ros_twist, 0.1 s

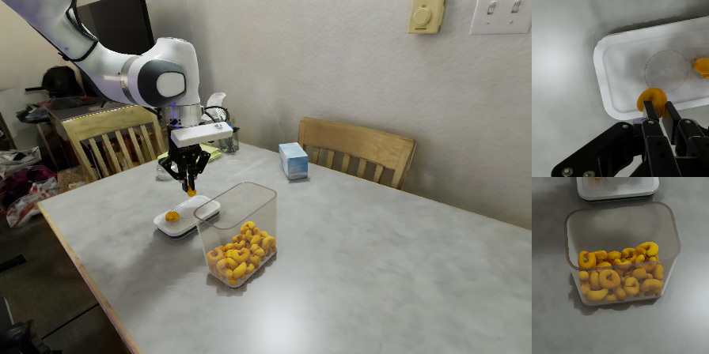R 597 182 94, -9 4 -100, -99 11 10, 13. Camera 273 -428 451, 63 62 -46, 68 -73 -6

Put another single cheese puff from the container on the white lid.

twist: {linear: {x: 0.001, y: 0.003, z: -0.030}, angular: {x: 0.00, y: 0.00, z: 0.00}}
gripper: {position: 0.013}
